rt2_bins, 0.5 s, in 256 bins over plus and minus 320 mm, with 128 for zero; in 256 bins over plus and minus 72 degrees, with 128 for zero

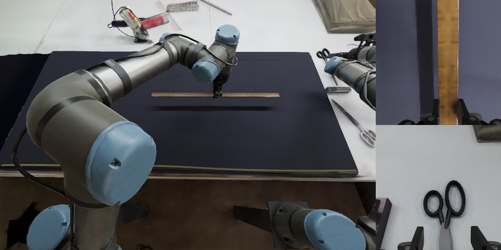R 850 -829 63, 72 0 -70, 1 -100 0, 58. L 548 -116 109, 1 0 -100, 100 0 1, 23. Camera 75 3 762, 42 1 -91, 2 -100 -1

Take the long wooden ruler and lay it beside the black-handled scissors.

0 129 134 129 127 129 130 87 127 126 128 128 129 128 254
